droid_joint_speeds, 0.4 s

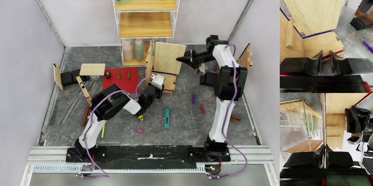R joints -6 131 113 -65 -54 100, 480 -180 162, 16 81 -56, -98 19 0, 6. L joints -51 127 57 57 -19 -4, 385 -86 35, 84 -51 -19, -52 -85 2, 26. Camera -189 12 955, 50 2 -87, 0 -100 -3

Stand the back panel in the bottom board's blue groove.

[0.02, -0.03, -0.12, 0.12, -0.02, 0.03, 1.00, 0.00, 0.00, 0.00, 0.00, 0.01, 0.00, 0.69]
